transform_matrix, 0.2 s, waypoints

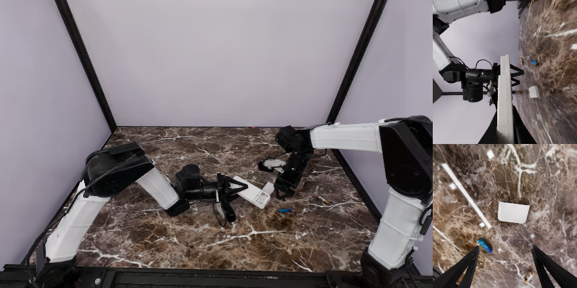R 296 -240 55, 2 12 -99, 86 -50 -4, 83. L 257 -92 101, 9 -100 0, 0 0 -100, 17. Camera -176 -18 657, 77 3 -64, 3 -100 -1
right matrix: 0.502 0.865 0.020 0.296 0.857 -0.500 0.124 -0.240 0.117 -0.045 -0.992 0.055; gripper: 0.083
left matrix: -0.996 0.005 0.085 0.257 -0.085 0.003 -0.996 -0.092 -0.005 -1.000 -0.003 0.101; gripper: 0.017

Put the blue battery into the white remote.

right matrix: 0.251 0.966 0.055 0.267 0.888 -0.253 0.383 -0.256 0.384 -0.047 -0.922 0.061; gripper: 0.084
left matrix: -0.996 0.005 0.084 0.257 -0.084 0.003 -0.996 -0.092 -0.005 -1.000 -0.003 0.101; gripper: 0.000
